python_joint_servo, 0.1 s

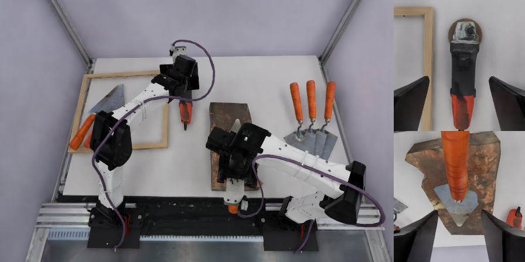R joints 61 80 78 -88 -1 -111, 141 -114 185, -3 1 -100, 12 99 1, 61. L joints -31 117 101 -25 -28 -23, 502 85 160, 80 7 -59, 9 -100 0, 87. Camera -142 -19 964, 46 4 -88, 2 -100 -3
right.servo_j([1.058, 1.396, 1.359, -1.537, -0.010, -1.945])
right.gripper.move(0.061)
left.servo_j([-0.545, 2.046, 1.756, -0.444, -0.497, -0.408])
left.gripper.move(0.087)

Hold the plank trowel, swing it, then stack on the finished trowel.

right.servo_j([1.058, 1.396, 1.359, -1.538, -0.010, -1.945])
right.gripper.move(0.060)
left.servo_j([-0.534, 2.062, 1.756, -0.411, -0.482, -0.394])
